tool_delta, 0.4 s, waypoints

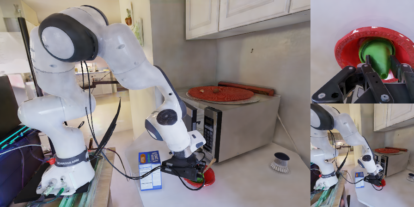R 147 485 555, 34 89 29, -84 15 53, 35. Camera 551, -1 28 96, 100 5 0

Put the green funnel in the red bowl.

R500498500500499500519
